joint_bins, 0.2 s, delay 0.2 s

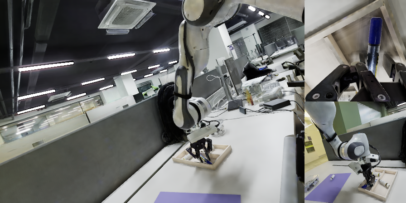R joints -12 40 -1 -118 5 157 20, 560 -135 14, 0 0 -100, 62 79 0, 32. Camera 128 487 425, 70 -71 -5, -67 -64 -39

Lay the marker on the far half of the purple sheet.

128 125 128 126 128 127 128 0
